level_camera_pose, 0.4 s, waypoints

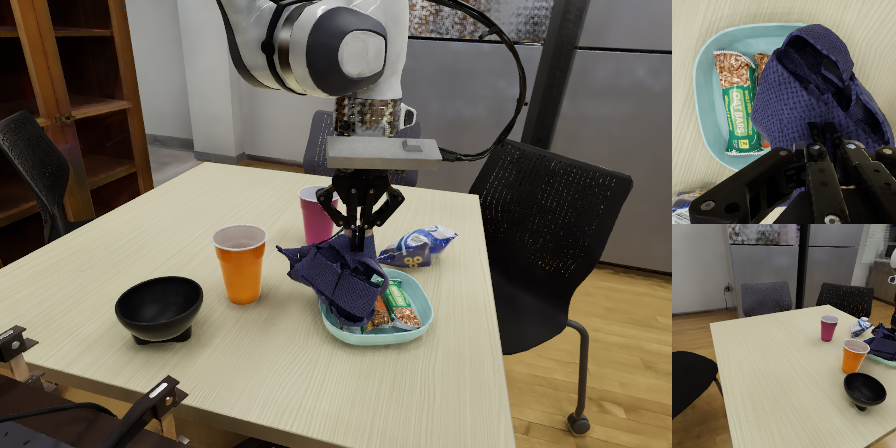R 42 294 551, -1 100 -1, -99 -1 -11, 9. Camera 435, 2 43 90, 100 -4 0
R510573388499600499401499489009

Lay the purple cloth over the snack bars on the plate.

R515584390500600500401500488000
